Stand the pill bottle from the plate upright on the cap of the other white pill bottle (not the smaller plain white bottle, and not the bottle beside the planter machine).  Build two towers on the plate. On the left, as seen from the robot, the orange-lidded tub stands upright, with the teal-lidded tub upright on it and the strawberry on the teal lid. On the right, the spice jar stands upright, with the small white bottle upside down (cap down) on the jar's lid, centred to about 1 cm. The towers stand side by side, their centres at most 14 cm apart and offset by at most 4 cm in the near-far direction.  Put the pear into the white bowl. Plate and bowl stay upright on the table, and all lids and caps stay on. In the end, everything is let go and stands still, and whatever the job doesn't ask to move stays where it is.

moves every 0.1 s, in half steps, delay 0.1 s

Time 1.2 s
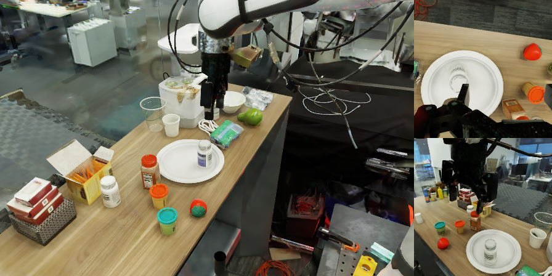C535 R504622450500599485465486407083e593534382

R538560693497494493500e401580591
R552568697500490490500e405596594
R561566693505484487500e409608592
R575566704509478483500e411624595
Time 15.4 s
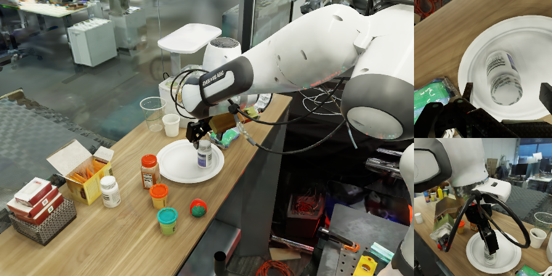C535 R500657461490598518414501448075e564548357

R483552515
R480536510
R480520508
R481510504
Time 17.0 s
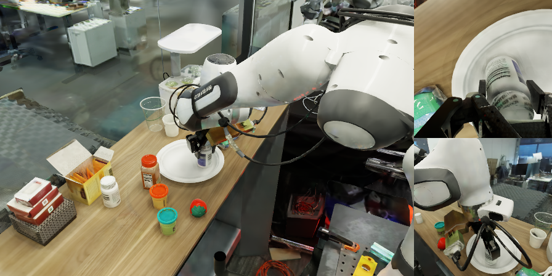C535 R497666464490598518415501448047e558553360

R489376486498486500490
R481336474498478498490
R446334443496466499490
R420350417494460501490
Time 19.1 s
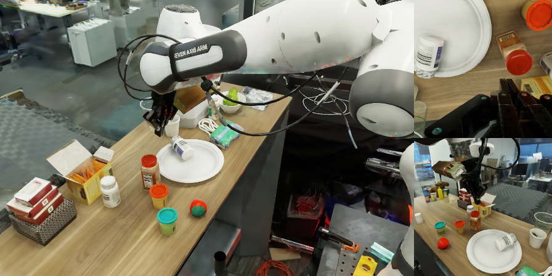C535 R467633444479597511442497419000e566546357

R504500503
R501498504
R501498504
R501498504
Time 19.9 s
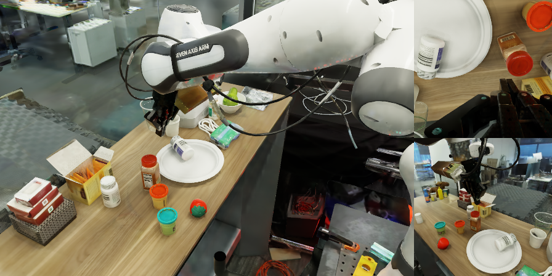C535 R467633444479597511442497419000e566545357

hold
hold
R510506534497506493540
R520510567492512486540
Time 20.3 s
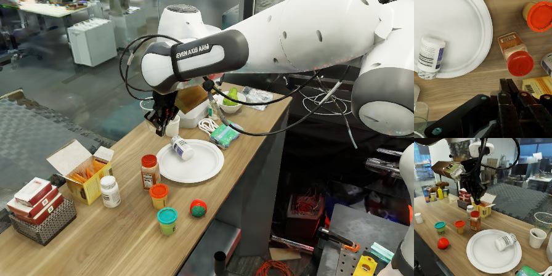C535 R467633444480597511441497419002e566546358

R532534608483522474540
R537556637474530465540
R533582649467536459540
R527606648464538456540
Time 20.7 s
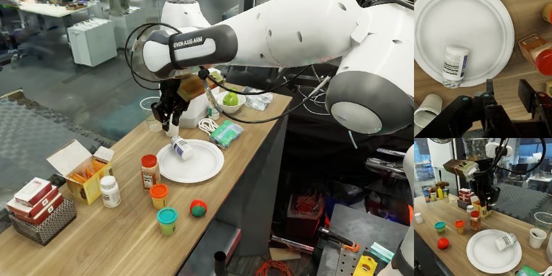C535 R475635457490599505432497427035e561551366

R511612614466532463531
R499610581470526468522
R484584540480514478513
R476554510486506487500
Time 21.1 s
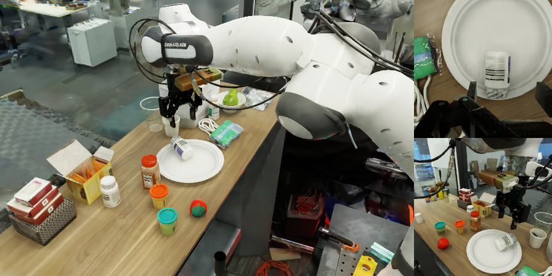C535 R481647476507599491420500440069e551568387

R473528493489500494500
R477514483490498498500
R485510485490498500500
R492514488490500500500
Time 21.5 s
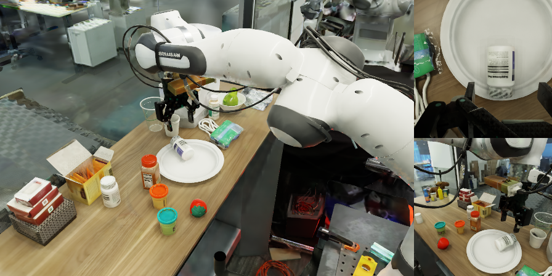C535 R479650477511599490419503442071e549576393

R495516495490500500500
R494514499494500501500
R494508499
R494500499
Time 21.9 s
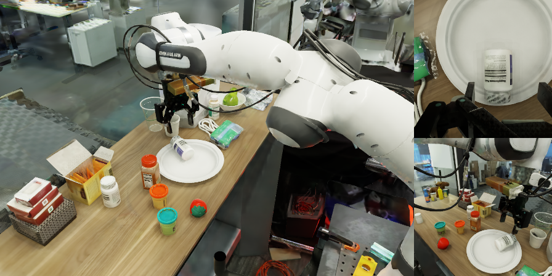C535 R478652476511598486419500442071e549578395

R495496495
R495494495
R499496496
R503498496
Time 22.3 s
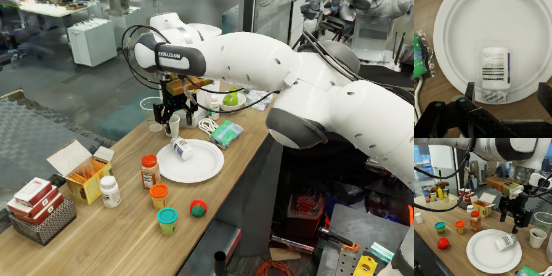C535 R477652476511598486419500441071e549579396

R504500499
R504500499
R505500497
R504500499
R505500497
R505500497
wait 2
R500496500
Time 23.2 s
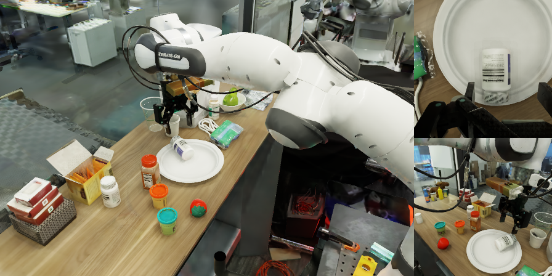C535 R478652476511598485419500442071e549579396

R500494502
R502494502
R502496502
hold
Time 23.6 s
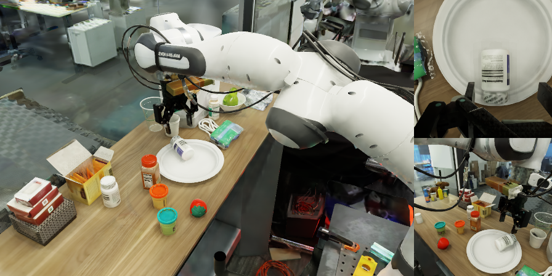C535 R478652475511598485419500442071e549579396

hold
R499502504
R499502504
R500528508
R504556511502498498500
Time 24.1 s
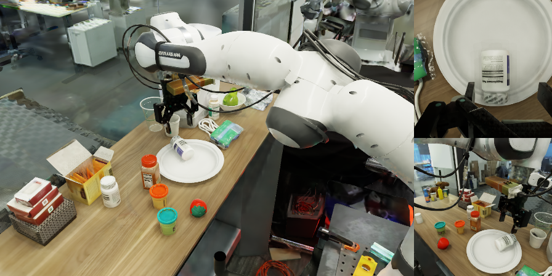C535 R478652475511598485418500442071e549578395

R505582507
R503604505
R500598500
R498584498
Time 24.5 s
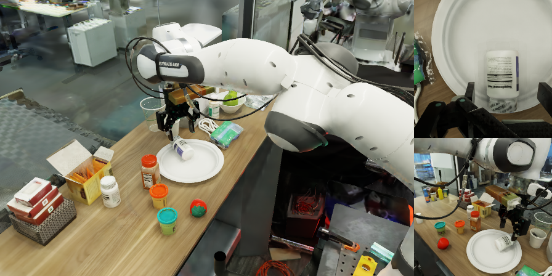C535 R479661476512598486418502443071e548580394

R496560497
R493540497
R492524498
R490516500
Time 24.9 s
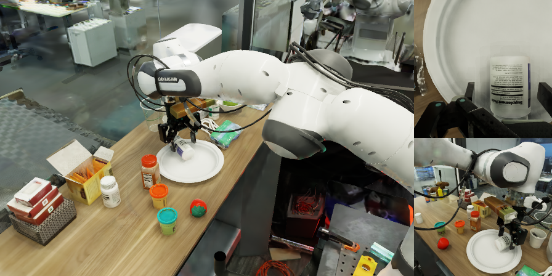C535 R480669476513598487418504442071e546582393

R489512502
R489510502
R489510502
R489510502
R491510502499496504460
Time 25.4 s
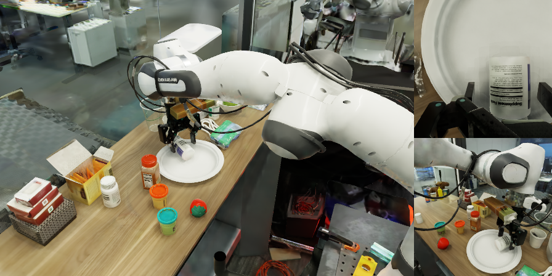C535 R480670475513598487418503442071e546582393

R493510503500498502460
R497508504500498500460
R497504504500500500460
R497500504500500500460
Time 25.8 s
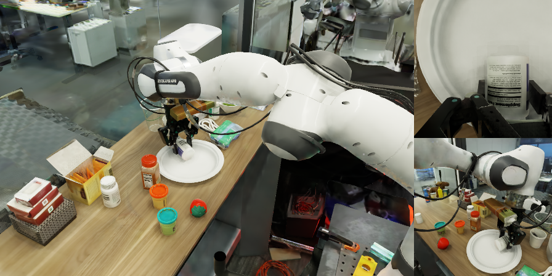C535 R479671475512598487419502441047e546583393

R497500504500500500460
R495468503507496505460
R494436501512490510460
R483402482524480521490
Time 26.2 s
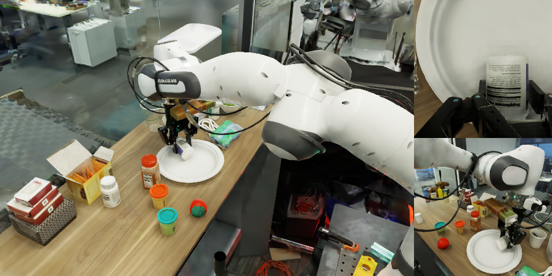C535 R478670477510599489420502440046e546582391

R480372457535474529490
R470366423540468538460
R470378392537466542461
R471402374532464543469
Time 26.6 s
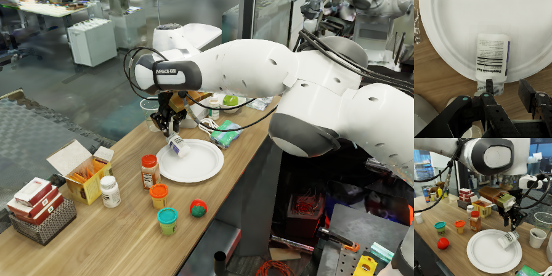C535 R469654477494599510429503430028e548571379

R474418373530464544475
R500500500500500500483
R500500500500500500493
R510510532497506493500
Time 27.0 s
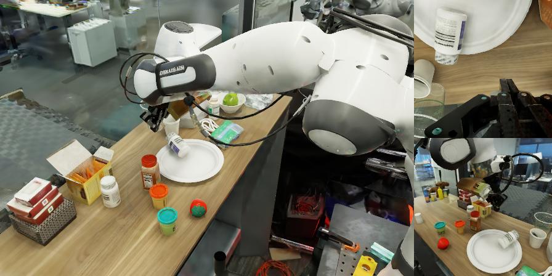C535 R460643464475594522439502421000e554558364

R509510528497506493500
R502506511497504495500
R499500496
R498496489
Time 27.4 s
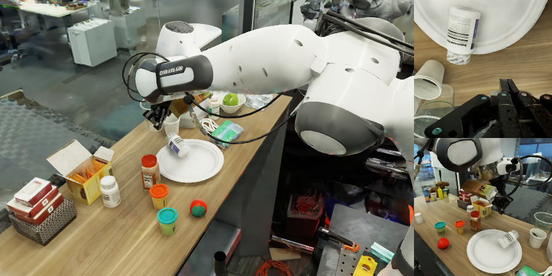C535 R461644469477594523438504422000e552559366

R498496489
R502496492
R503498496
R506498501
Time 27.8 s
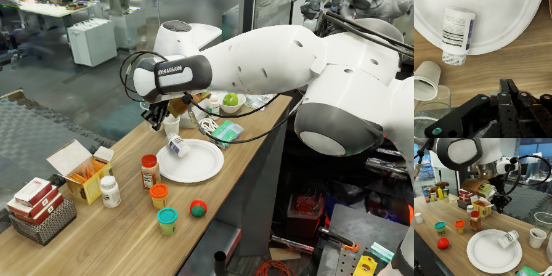C535 R460644468477595522437503422000e552560366

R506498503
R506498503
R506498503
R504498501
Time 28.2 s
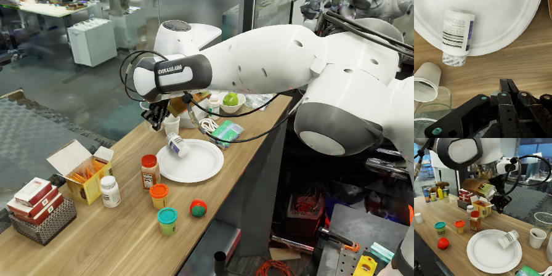C535 R461644468477595521437502423000e552560366

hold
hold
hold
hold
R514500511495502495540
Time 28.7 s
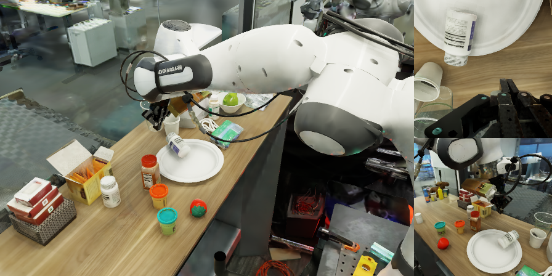C535 R461644468478595522437503423000e552560367

R526502523490506488540
R541512540478514477540
R550522556470520468540
R550536567464524463540
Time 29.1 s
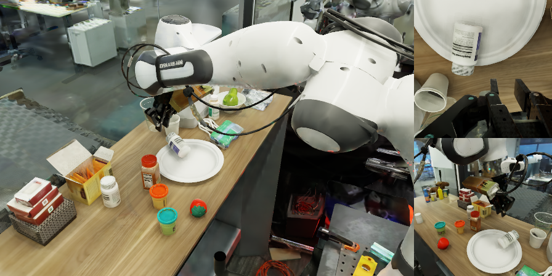C535 R466644469486598515434502425026e552561371

R542548569462524462540
R522556555469520470531
R507560540476514475522
R490548522487506485513
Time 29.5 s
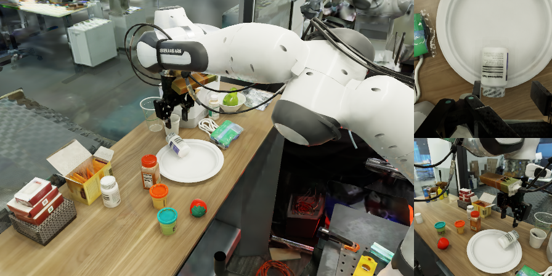C535 R476648478504600496425500434063e550571387

R478532508493502493500
R472518499
R473508493
R477506494
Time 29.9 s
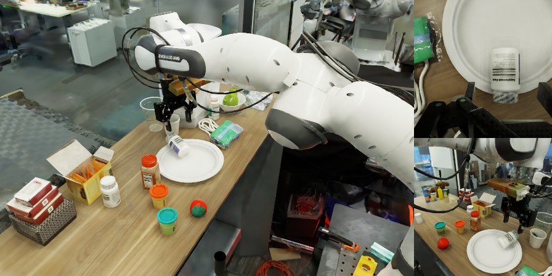C535 R477652480510599492423503436071e549579396

R482506497
R488510500
R494510501
R496508499
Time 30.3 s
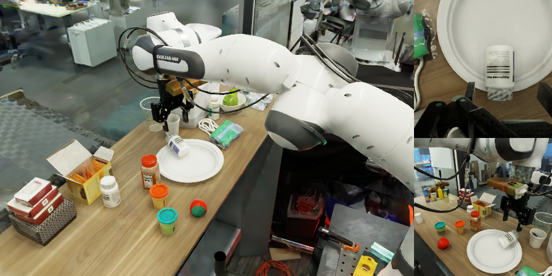C535 R475652480510599492424502435071e549581397

R496504497
R494500497
R496498497
hold
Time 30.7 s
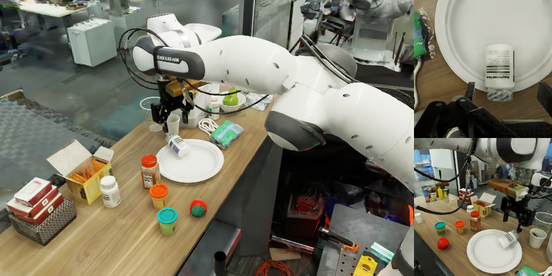C535 R474653480509599491424501435071e549581398

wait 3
R505520497
R508542491
R510572492
R508596491
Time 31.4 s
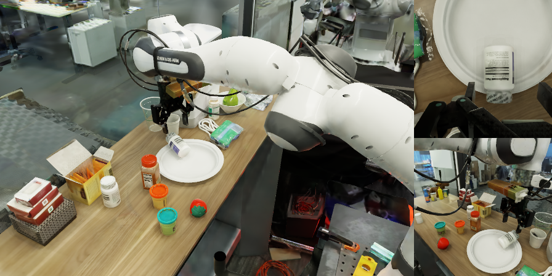C535 R475655479509599490423500436071e549582397

R507592493
R507578495504496501500
R507552497504496501500
R504532499504496503500
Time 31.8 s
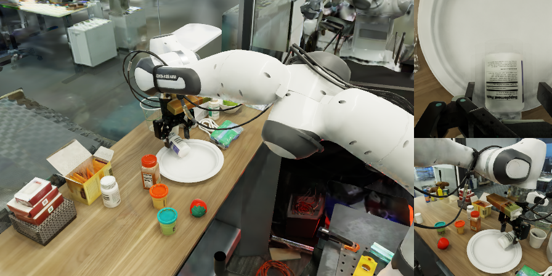C535 R475668478510599489423501437071e547585396

R504516499504496503500
R502508500504496503500
R502504500504494503500
R502502500504494503500
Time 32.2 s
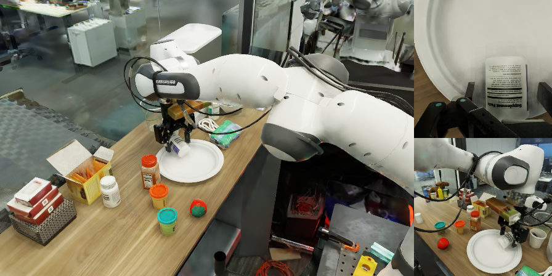C535 R476671478510599490422501437071e546585395

R502502500504496503500
R502502500504496503500
R504502499502496502460
R505498497502498502460
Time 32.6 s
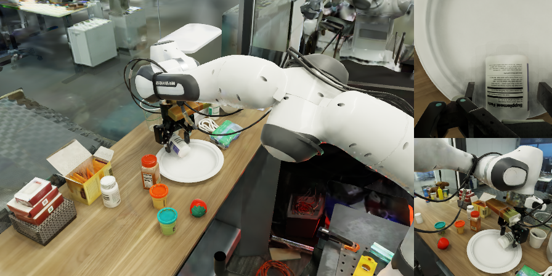C535 R475672478510599491423502436069e546585394

R505492497500500502460
R504490499500500502460
R502490500500500500460
R502494502500500500460
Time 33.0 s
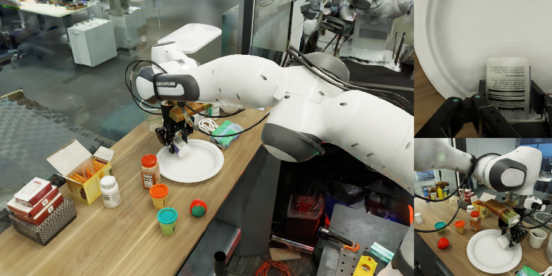C535 R476671478509599491424501435047e546584393

R494466497505496505460
R490436490511492508460
R472404466523482521490
R458382443531474530490
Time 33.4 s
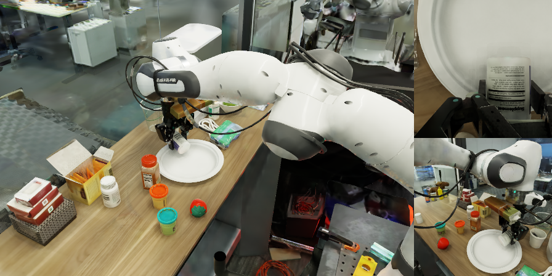C535 R475667479506600496426501433047e546580389

R449380415535468539490
R447390396534466545490
R448406388531464549490
R450416389529462550490
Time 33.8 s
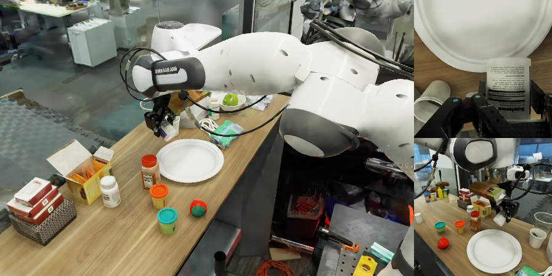C535 R464648470485598515437502423047e550564371

R447420392529462552490
R443416395528462554490
R434416396524462556490
R428416397522460555490
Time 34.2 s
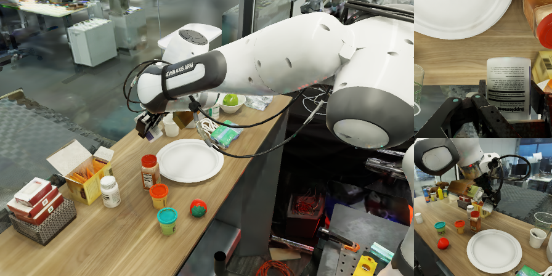C535 R455639454457586525452501413047e560551359

R432422410519464550490
R435424426515468548490
R441432446514472543490
R441436458513476539490
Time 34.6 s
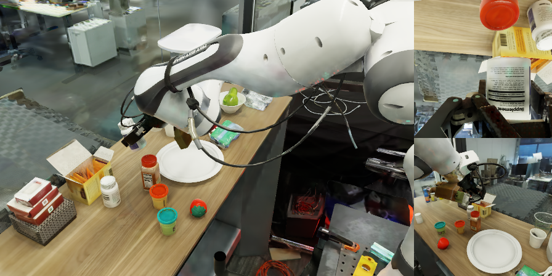C535 R446634438433571523467499406047e567544361

R433444465512476541490
R424450463512476543490
R415484455512474545490
R408512450511472549490
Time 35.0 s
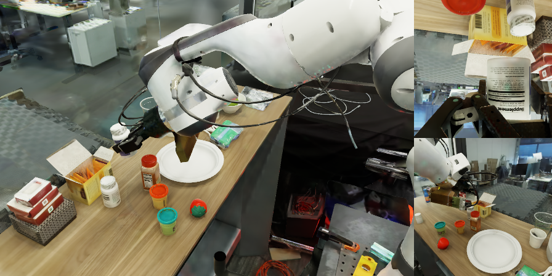C535 R442632428420557517478498403047e569543363

R420542472511480539490
R436568496511486529490
R451550513509492518490
R457520520508494512490
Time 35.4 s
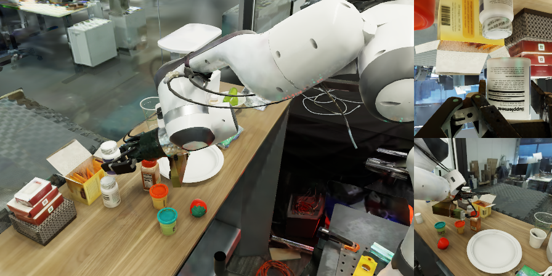C535 R435641420411544510487497401047e565546363

R461488523506496511490
R461468523506498511490
R461462523504498511490
R461464521504498511490
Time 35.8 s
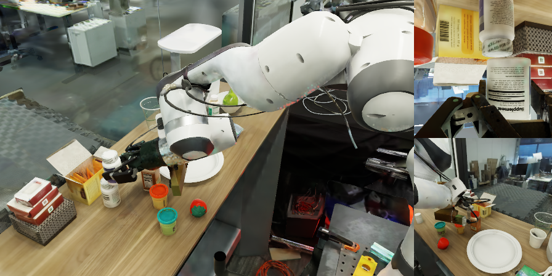C535 R435645420410543509489498401047e562549362

R466472518502498509490
R477488516503500507490
R486502511
R493508505
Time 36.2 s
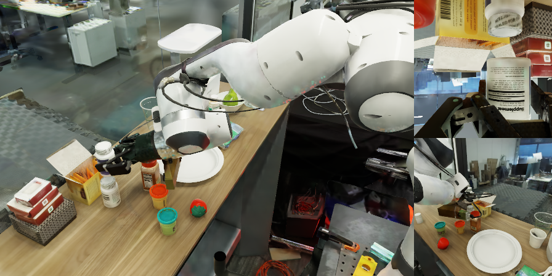C535 R431640422408539510489499401047e562549363

R498508502
hold
hold
R502496498
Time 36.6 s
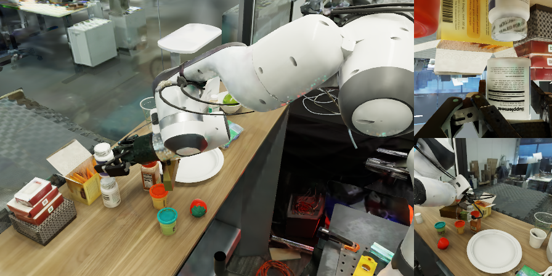C535 R430642423408539510489500401047e560551363

R502496498
R504496499
R504496499
R504496499
R504496499
R504496499
R504496499
R496502497499500504490
R491508496500500508490
R489518496500498508490
R493532497501498506490
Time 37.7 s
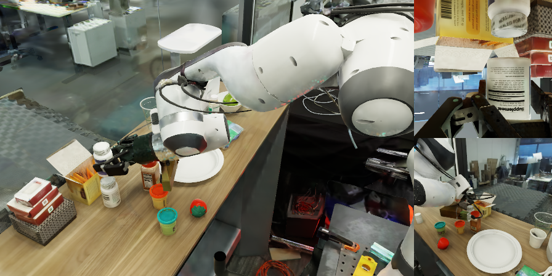C535 R429641422407536510489499401047e560551363

R496540497
R496542499
R496538499
R496532499
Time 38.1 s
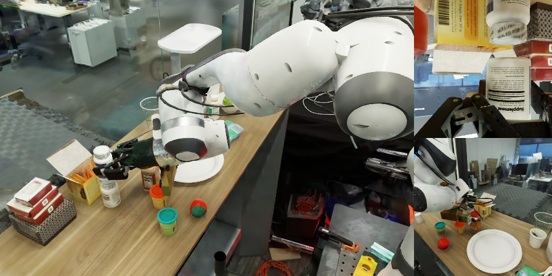C535 R428644422407534510489499401047e559552362

R496526499
R496524499
R496520499
R498518500
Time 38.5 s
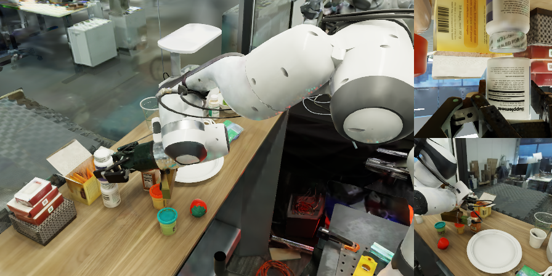C535 R428646422407534510489499401047e558553362

R498516500
R498516500
R498516500500500500521
R496516499500498500521
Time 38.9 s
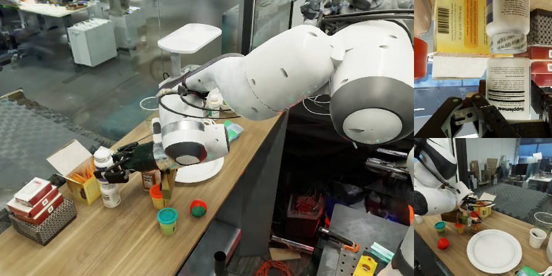C535 R428646422407534510489499401047e558553362

R498514500500498500521
R498512500500500500513
R514502501500494490500
R531492498499488484500
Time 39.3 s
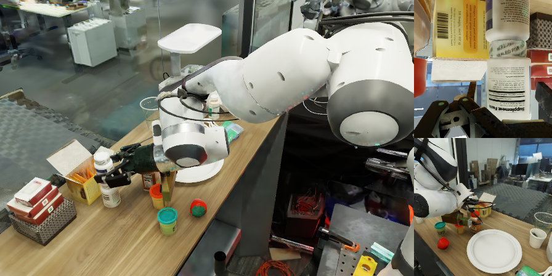C535 R428648422406534510490499401067e557554363

R545484500497478471500
R554476504497476463500
R560470507498474457500
R558468507498474455500
